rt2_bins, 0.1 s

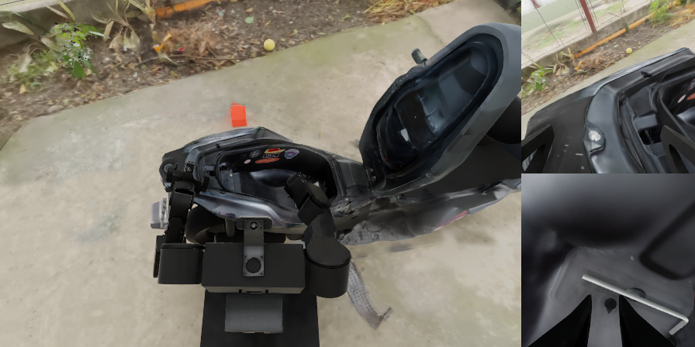R 496 -149 552, 6 14 -99, -79 -60 -13, 25. L 376 250 1046, 93 2 -36, -9 -95 -29, 99. Camera -168 -41 2066, 46 3 -89, 3 -100 -2

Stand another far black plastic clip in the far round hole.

0 127 128 127 129 129 127 189 128 128 128 128 128 128 2
